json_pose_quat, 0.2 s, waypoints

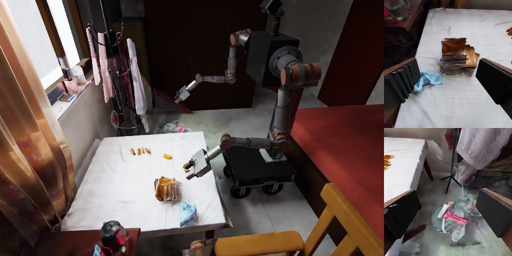R 666 -466 224, 74 -1 -67, 1 -100 2, 72. L 666 458 219, 74 0 -67, 0 -100 0, 72. Base. Camera 755 1303 1111, -11 -82 -56, -99 13 0
{"right": {"position": [0.666, -0.466, 0.224], "rotation": [0.008, 0.915, 0.006, 0.404], "gripper": 0.072}, "left": {"position": [0.666, 0.458, 0.219], "rotation": [0.000, 0.914, -0.001, 0.405], "gripper": 0.072}, "base": [0.000, 0.000, 0.000]}

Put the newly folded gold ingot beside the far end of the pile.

{"left": {"rotation": [0.000, 0.915, -0.001, 0.404]}, "base": [0.009, 0.002, 0.020]}
